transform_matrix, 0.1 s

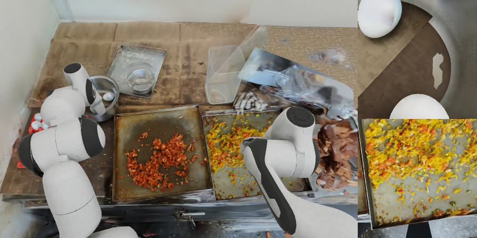R 330 -267 319, 1 1 -100, 0 -100 -1, 78. L 643 477 93, -3 -1 -100, -69 -72 2, 43. Camera 2 20 1164, 48 3 -88, 4 -100 -1
right matrix: 1.000 -0.001 0.013 0.330 -0.001 -1.000 0.014 -0.267 0.013 -0.014 -1.000 0.319; gripper: 0.078
left matrix: 0.724 -0.689 -0.028 0.643 -0.689 -0.724 -0.008 0.477 -0.015 0.025 -1.000 0.093; gripper: 0.043

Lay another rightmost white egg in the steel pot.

left matrix: 0.725 -0.689 -0.001 0.648 -0.689 -0.725 0.001 0.480 -0.001 0.000 -1.000 0.096; gripper: 0.040
